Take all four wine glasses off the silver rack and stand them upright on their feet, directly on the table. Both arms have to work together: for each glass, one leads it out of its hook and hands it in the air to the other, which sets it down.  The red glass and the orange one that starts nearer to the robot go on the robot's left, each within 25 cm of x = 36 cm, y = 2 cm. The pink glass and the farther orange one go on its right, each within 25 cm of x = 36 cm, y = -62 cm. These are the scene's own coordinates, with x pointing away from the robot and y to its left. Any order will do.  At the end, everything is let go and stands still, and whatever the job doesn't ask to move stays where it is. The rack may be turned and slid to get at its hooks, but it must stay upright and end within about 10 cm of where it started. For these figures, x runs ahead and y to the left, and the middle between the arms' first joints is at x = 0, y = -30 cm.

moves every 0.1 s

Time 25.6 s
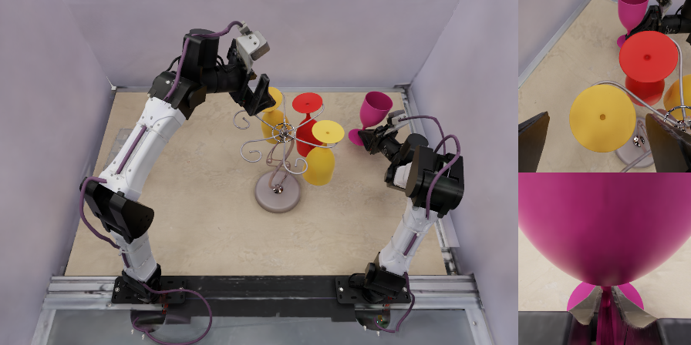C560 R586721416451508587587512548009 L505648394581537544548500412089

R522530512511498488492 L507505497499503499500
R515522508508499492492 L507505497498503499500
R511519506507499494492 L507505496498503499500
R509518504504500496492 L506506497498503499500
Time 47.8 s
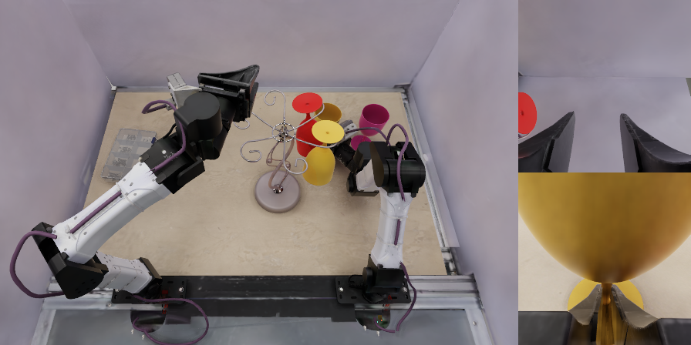C560 R554733418442507581582501558009 L498622379524500597502400500040

R501502501
R501502501
R501502500
hold
hold
hold
hold
R499502499
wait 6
R500503500
R500505500
R500504500500501500532
R500504500500500500532
R500503500500500500528
R500496501
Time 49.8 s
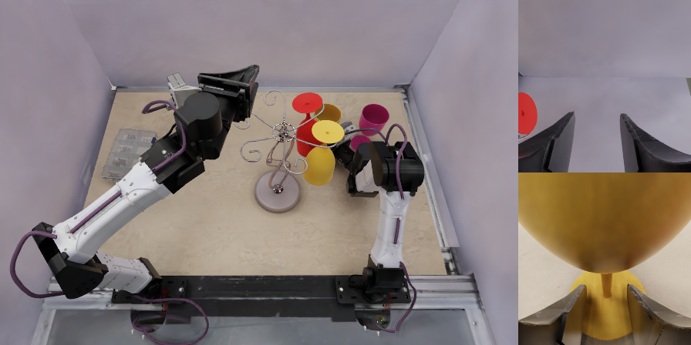C560 R554735418443509581582502557039 L498622379524500597502400500040

R499494501
R499494501
R500495501
R502489491500498499500
R505483481499496499500
R510482466494495498500
R514482455491494497500
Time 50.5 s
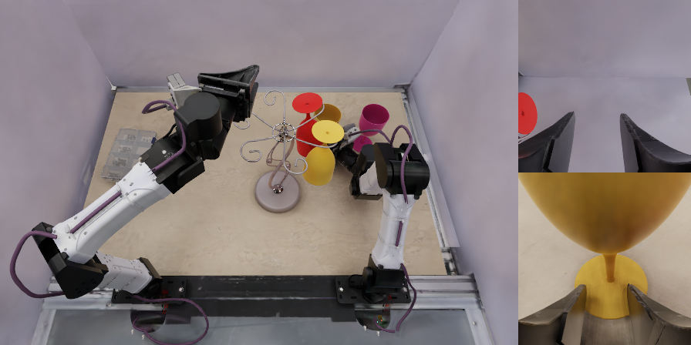C560 R556734412442513581581505558039 L498622379524500597502400500040

R516466452492493496500
R516455452494493496500
R513449459496494496540
R510450465496494497540
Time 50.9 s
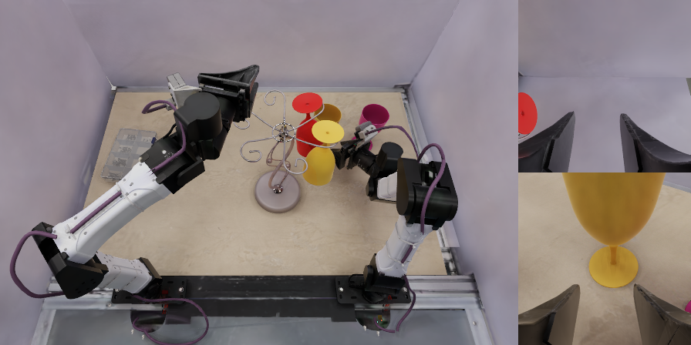C560 R563718401441516579581503559064 L498622379524500597502400500040

R505458472493494498538
R503467476490494499512
R501465483490495499507
R501457489492495499500
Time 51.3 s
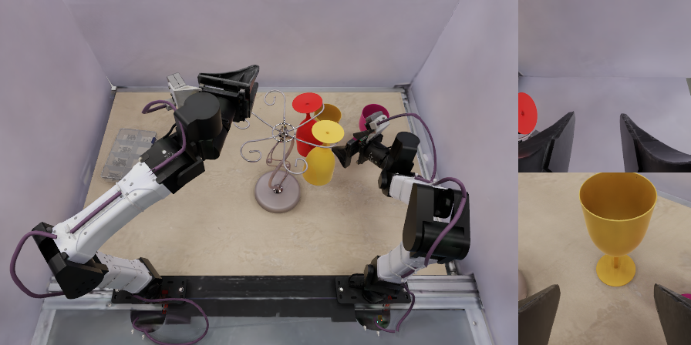C560 R566704397440521577579505561088 L498622379524500597502400500040

R499452491493495499500
R498450490493495498500
R496451489492495498500
R494452487491495498500
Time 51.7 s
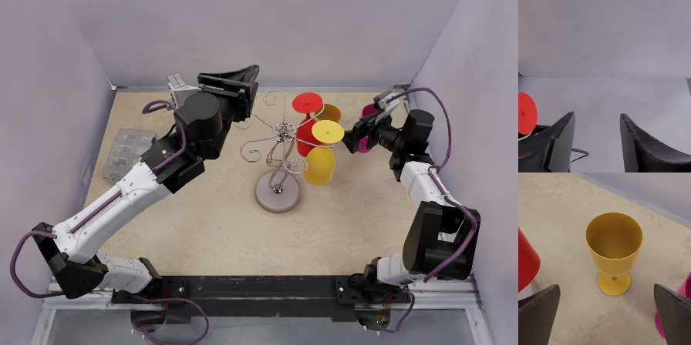C560 R566689398439523576578505562088 L498622379524500597502400500040

R492451485490495498500
R490450484490495498500
R487449482490495497500
R485450480490496496500
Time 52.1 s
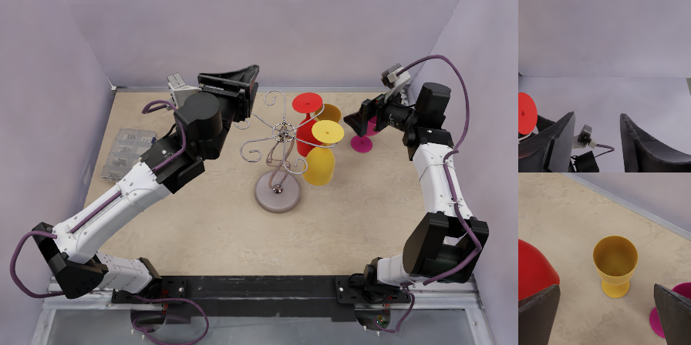C560 R566668398438529573577506563088 L498622379524500597502400500040

R480455478489497495500
R478461478487498493500
R470470479486497491500
R464476481486497489500
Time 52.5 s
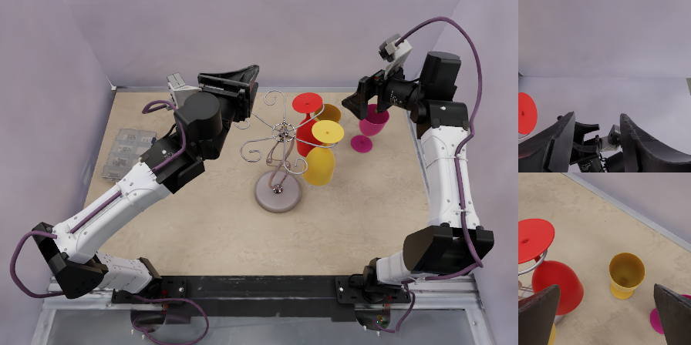C560 R558649394438535570576503565088 L498622379524500597502400500040

R447481484490493488500
R435481488495490488500
R437492492498490491500
R446502496499491493500
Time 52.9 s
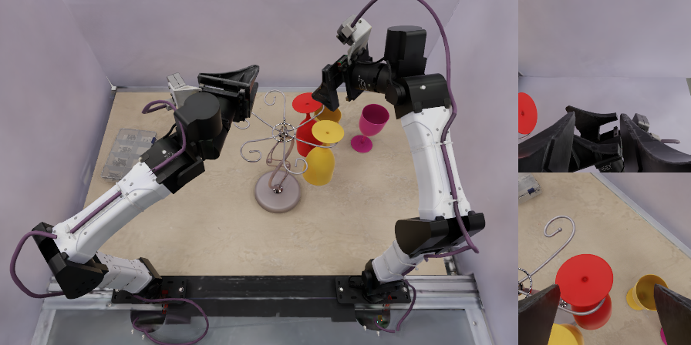C560 R536641392433542561567498575088 L498622379524500597502400500040

R470520496496495495500
R486526497495498496500
R495520497496500497500
R497512497
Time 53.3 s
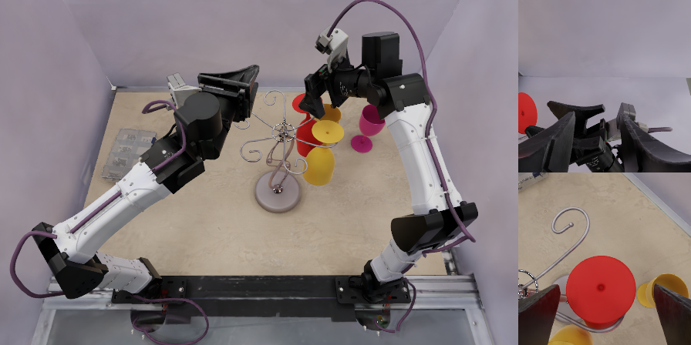C560 R532649392434550557565500576088 L498622379524500597502400500040

R498499497
R496496496
R496496496
R496496496
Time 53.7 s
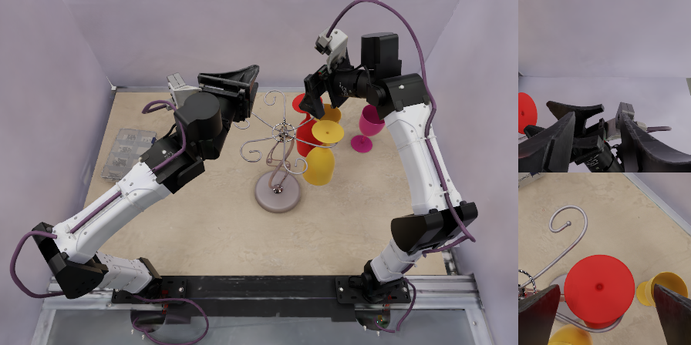C560 R532649392435550557566500575088 L498622379524500597502400500040

R496496496
R498496497
R499496498
R500496498
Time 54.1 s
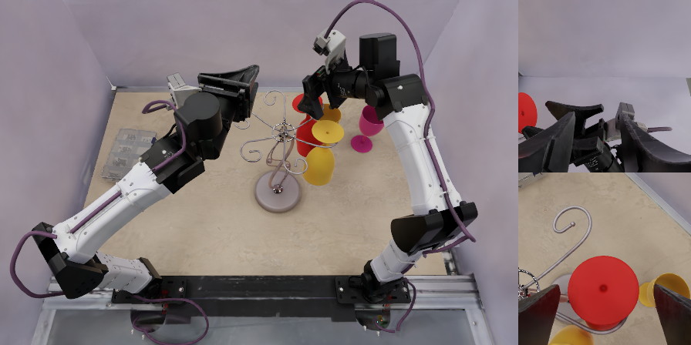C560 R531649391434550556565500576088 L498622379524500597502400500040

R500496499
R500497499
hold
hold
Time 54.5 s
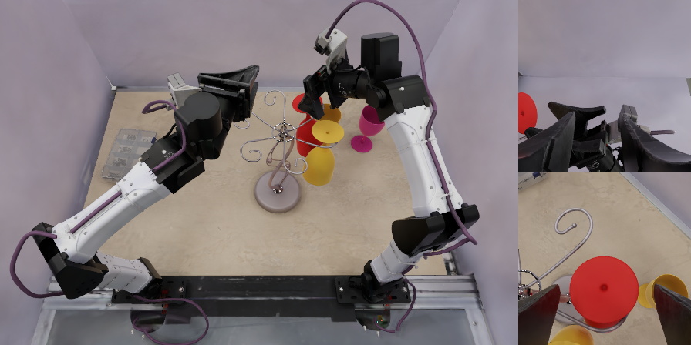C560 R531648391434549557565499576088 L498622379524500597502400500040

hold
R497504505502500502500
R494506509504500504500
R493513509503500504500
R493513507502500504500
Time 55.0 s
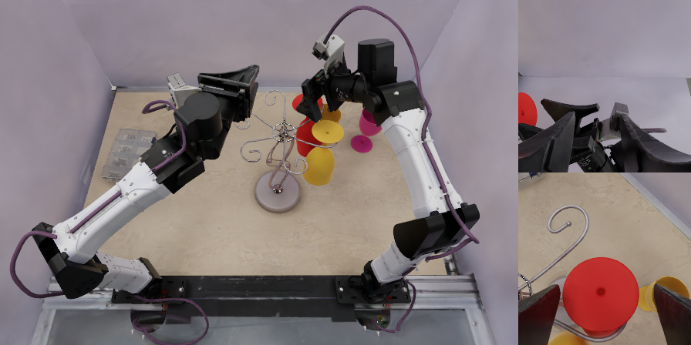C560 R531652392434548558565498576088 L498622379524500597502400500040

R493511503501500504500
R495511500499499503500
R496505498
R497499499
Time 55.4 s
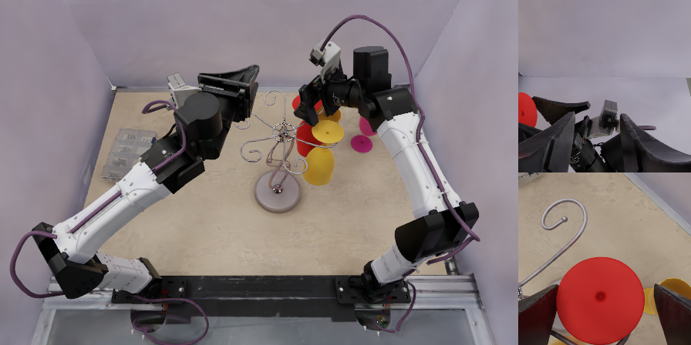C560 R530657393433547558565499576088 L498622379524500597502400500040

R497497498
R497497498
R497498498
R498498498
R498498498
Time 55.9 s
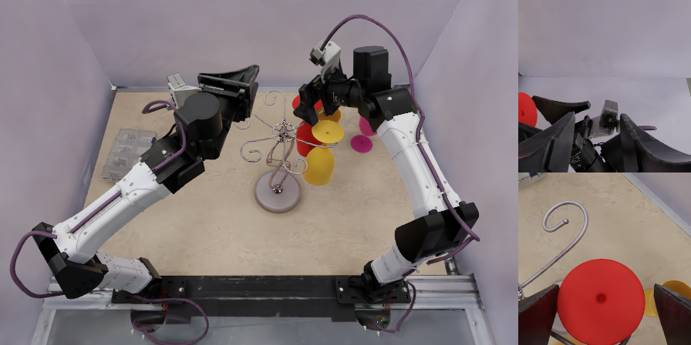C560 R529656393433547557564499576088 L498622379524500597502400500040

R498499498
hold
hold
hold
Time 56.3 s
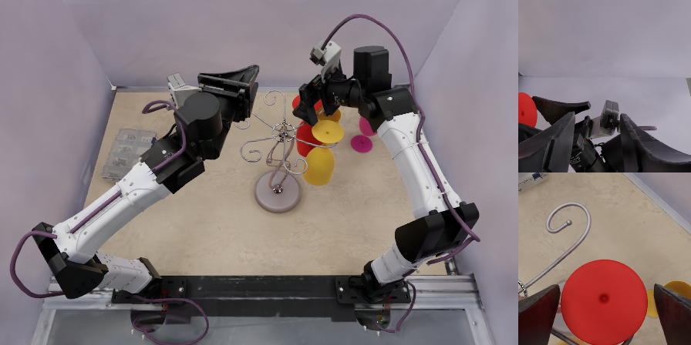C560 R529656393432546557564501576088 L498622379524500597502400500040

hold
hold
hold
R500501500500501500472
R501501500500501500472
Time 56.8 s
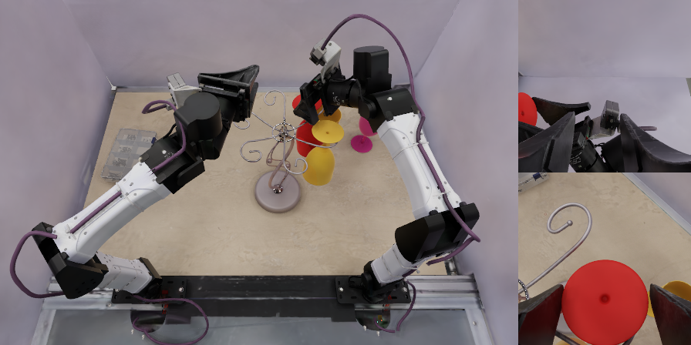C560 R529656393432546557564501577078 L498622379524500597502400500040

R501501500500501500480
R502501501500501499486
R502501501500501499486
R502501501500501499486
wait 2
R500494503502500499490
R499486506504500499490
R502486505506499498490
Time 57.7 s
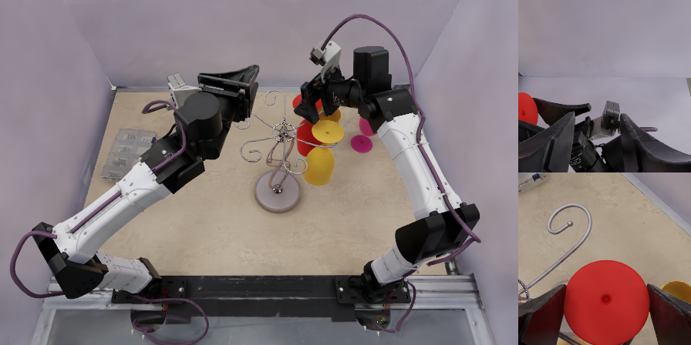C560 R529655393432545558565500576075 L498622379524500597502400500040

R504486504507499498490
R507494505506499497490
R509495506506499497490
R512495506506499497490
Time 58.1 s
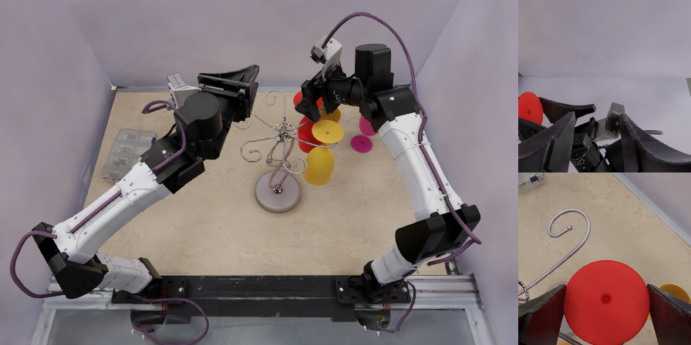C560 R529653393432544559564496577075 L498622379524500597502400500040

R514495507506500497490
R516495504506500498490
R516494500506500498490
R514494496506499498490
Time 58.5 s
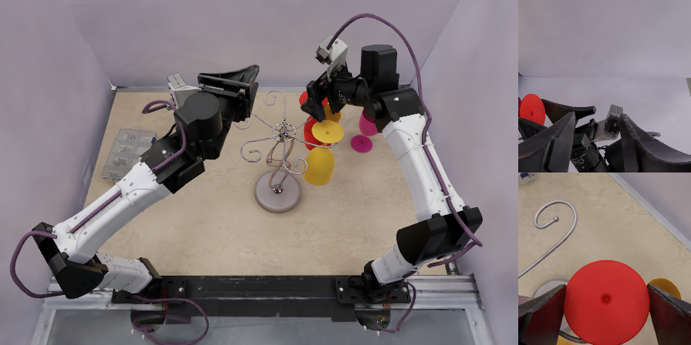C560 R533654394435545561566494575075 L498622379524500597502400500040

R512492494506498498490
R509493492506498498490
R507495491506497499490
R504496490505497499490
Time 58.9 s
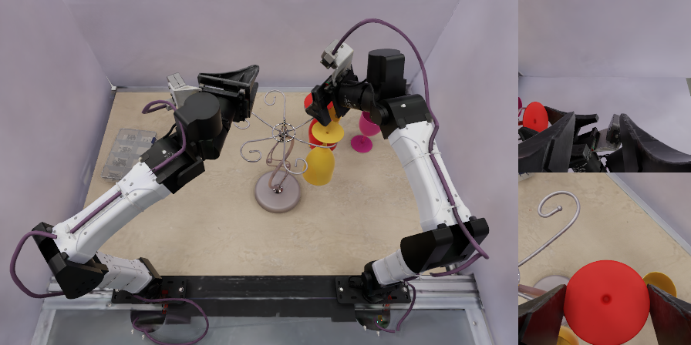C560 R536653390435544562565491575075 L498622379524500597502400500040

R501494492506497499490
R496492493507496499490
R493492494507495498490
R491491495507495498490
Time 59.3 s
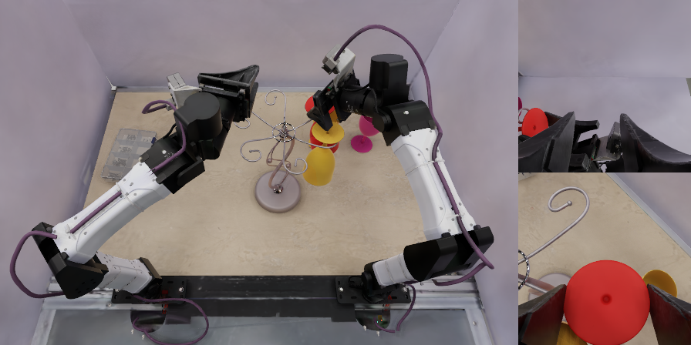C560 R535652387434543562564488576075 L498622379524500597502400500040

R489490495507494498490
R488491496507494498490
R489491497507494498490
R488491497507494499490
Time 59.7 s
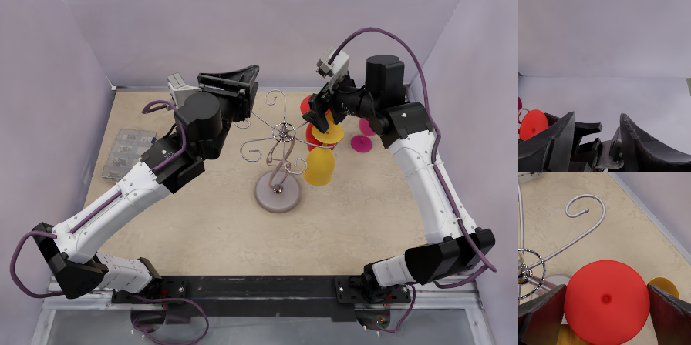C560 R532651385432542560560485578075 L498622379524500597502400500040

R488491498507494499490
R491491499506496499490
R494493501505497499490
R497494502504498499490
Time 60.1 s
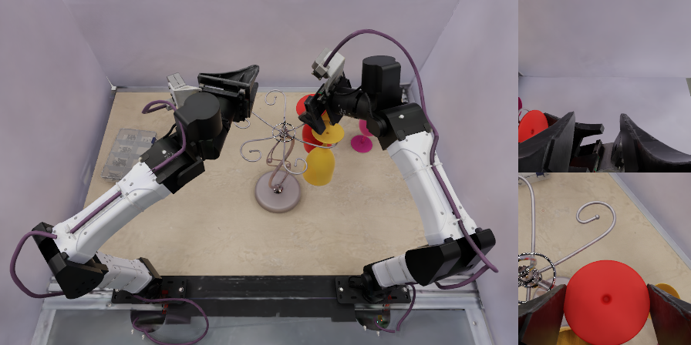C560 R530650384430541559558484580075 L498622379524500597502400500040

R499494503504498499490
R499494503504498499490
R499494503504498499490
R499494503504499500490
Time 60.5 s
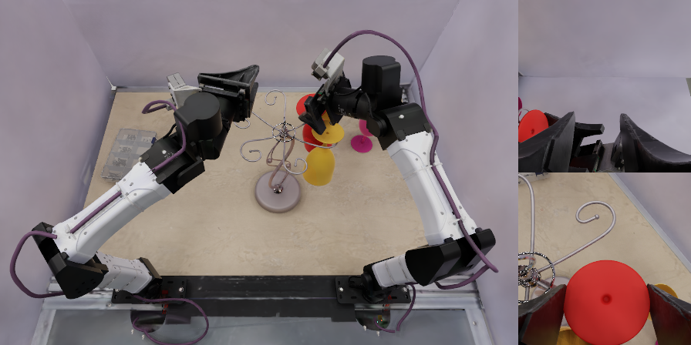C560 R530650384430541559557482580075 L498622379524500597502400500040

R499494502503499500490
R499495502
R499496501
R499496501
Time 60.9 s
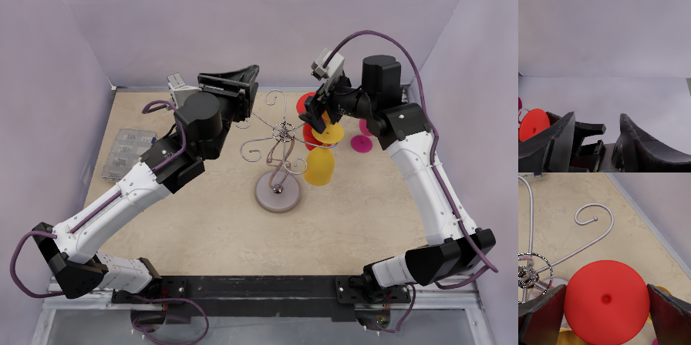C560 R530649385430540559557480580075 L498622379524500597502400500040

R499497501
R499498501
hold
R499502500
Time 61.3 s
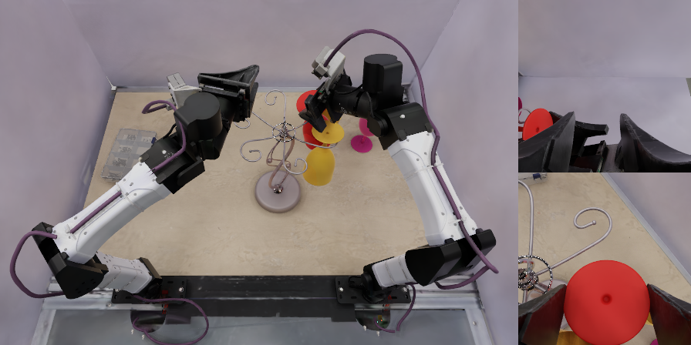C560 R529648385430539560557480580075 L498622379524500597502400500040

R499502500
R499503500
R499503500
R499502500
R499502500
R500503500
R500503500
R500502500
R500503500
R500502500
R494508501498499500490
R488513501497497500490
R482512501497496501490
R479510501497496502490
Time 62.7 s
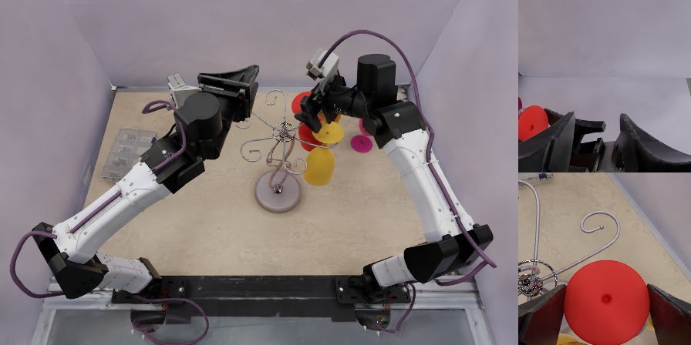C560 R526650385428539557554481582075 L498622379524500597502400500040

R480507505497497503490
R482505509497498503490
R488503517497499503490
R493498521499501504490
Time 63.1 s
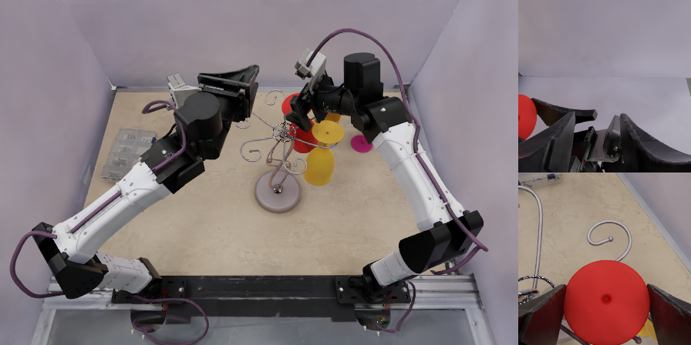C560 R521653388426541553551484584075 L498622379524500597502400500040

R500492525501502504490
R505489525502504505490
R511487528502505504490
R514489529503506504490
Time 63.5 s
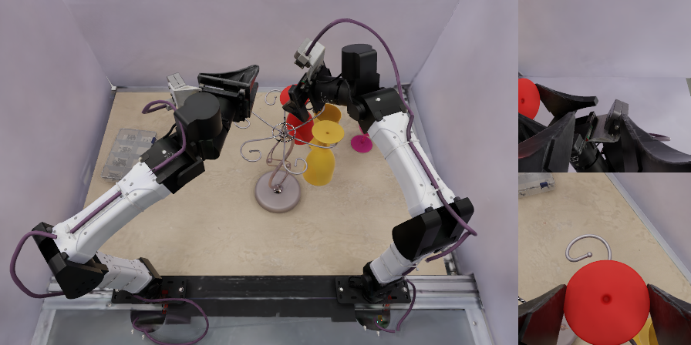C560 R521652396426538555553485583075 L498622379524500597502400500040

R515492529501507505490
R514495527499508506490
R515484535498514513490
R517472543499520518490
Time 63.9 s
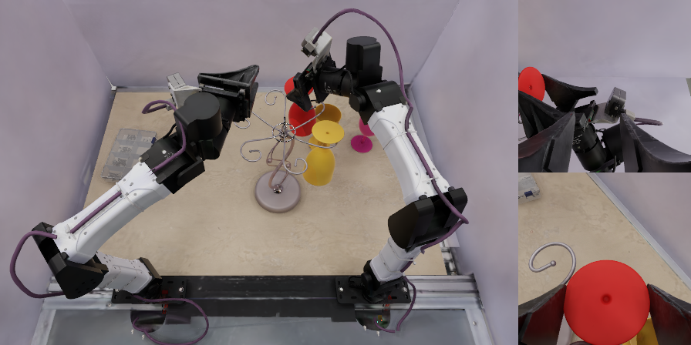C560 R524652404428535560561490579075 L498622379524500597502400500040

R516455546500527527490
R515443546500533533490
R511436541500535539490
R509432539501535544490
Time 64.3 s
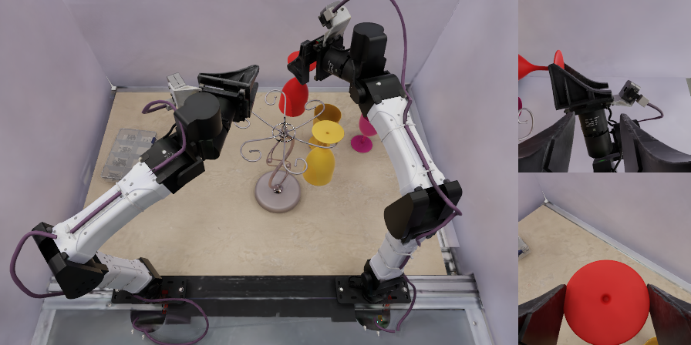C560 R527640416439518577579510560075 L498622379524500597502400500040

R511442533498535547490
R511453527496533549490
R513460516493531550490
R515463507493530552490
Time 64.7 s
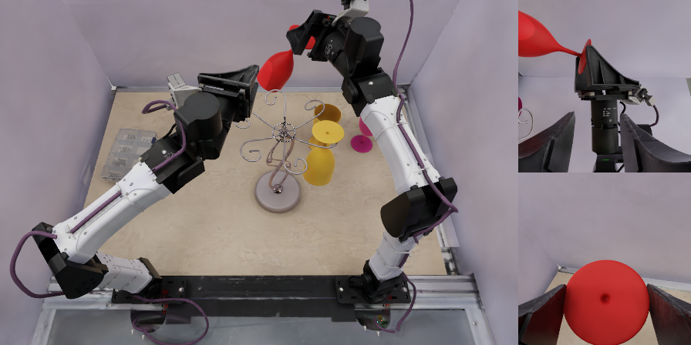C560 R527629423459502591581546535075 L498622379524500597502400500040

R514468493492528553490
R513473481491526554490
R513477466491524554490
R515472455493523555490
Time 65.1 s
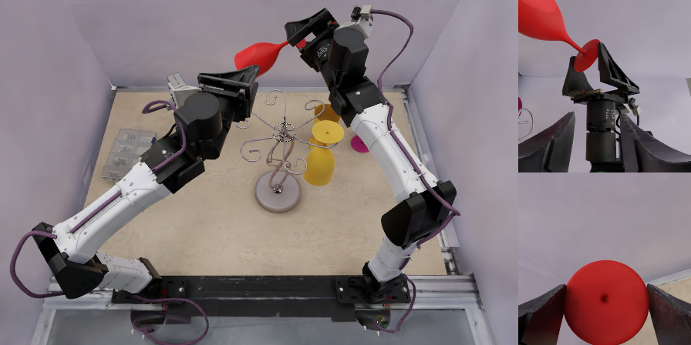C560 R525629421477501597562577513075 L498622379524500597502400500040

R512472449495520552490
R508475448496518548490
R504483455496514541490
R501491463496511534490
